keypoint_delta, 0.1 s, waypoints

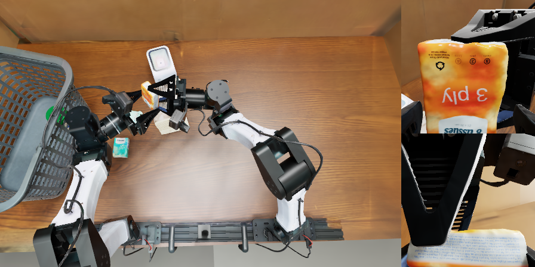R -136 640 318, -99 -14 2, 14 -98 15, 71. L -152 651 304, 75 11 65, 66 -7 -75, 68. Camera 902, 0 95 31, 100 0 0

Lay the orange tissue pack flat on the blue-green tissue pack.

R500500500501494501499506499 L505486507491499514504491496
